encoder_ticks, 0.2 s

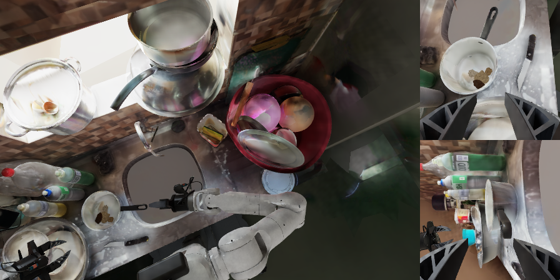R joints -86 -28 37 -130 124 9 3, 254 52 108, 32 94 -15, -5 -14 -99, 52. L joints 71 55 -40 -114 -64 -34 -60, 235 374 221, 18 -50 -85, -98 -8 -16, 43. Camera 170 -169 1159, 24 -11 -96, -39 -92 0
1074,1730,2465,567,3463,2147,2078,52,2861,2674,1589,750,1314,1659,1363,43

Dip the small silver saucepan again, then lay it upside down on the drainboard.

1075,1731,2466,572,3465,2149,2078,52,2861,2674,1589,750,1314,1659,1363,44
